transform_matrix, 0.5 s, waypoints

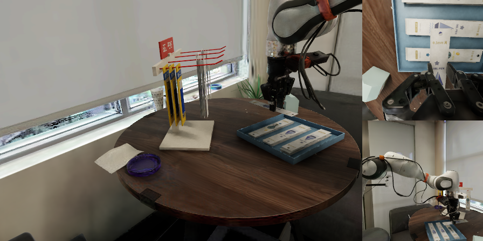R 623 -120 82, 2 -1 -100, 25 97 -1, 32. Camera 302 626 386, 67 -63 -39, -71 -70 -9
matrix: -0.968 0.252 0.015 0.623 0.251 0.968 -0.015 -0.120 -0.019 -0.011 -1.000 0.082; gripper: 0.032

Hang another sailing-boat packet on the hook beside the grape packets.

matrix: -0.305 0.952 0.005 0.619 0.952 0.305 0.001 -0.116 0.000 0.005 -1.000 0.082; gripper: 0.000
